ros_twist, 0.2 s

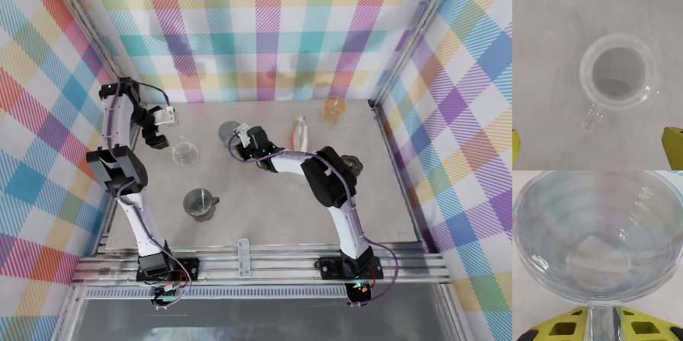R 475 70 55, 65 55 -53, 64 -77 -1, 15. L 463 346 154, 19 -29 -94, -97 -23 -13, 93. Camera -108 1 854, 50 1 -87, -1 -100 -1

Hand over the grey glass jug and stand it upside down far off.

right_twist: {linear: {x: -0.002, y: 0.004, z: -0.002}, angular: {x: -0.01, y: -0.01, z: 0.03}}
right_gripper: {position: 0.000}
left_twist: {linear: {x: -0.002, y: 0.002, z: -0.004}, angular: {x: 0.00, y: 0.00, z: 0.00}}
left_gripper: {position: 0.093}
